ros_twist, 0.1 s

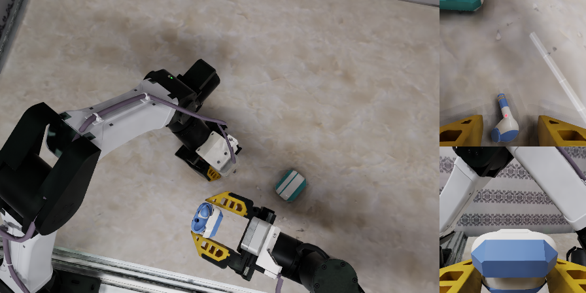R 176 24 225, 20 97 15, 97 -21 7, 44. L 299 22 13, -33 -61 -72, -89 46 1, 36. Camera 151 -7 779, 24 6 -97, 21 -98 -1

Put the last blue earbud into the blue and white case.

right_twist: {linear: {x: 0.000, y: 0.000, z: 0.000}, angular: {x: 0.00, y: 0.00, z: 0.00}}
right_gripper: {position: 0.034}
left_twist: {linear: {x: 0.000, y: 0.000, z: 0.000}, angular: {x: 0.00, y: 0.00, z: 0.00}}
left_gripper: {position: 0.036}
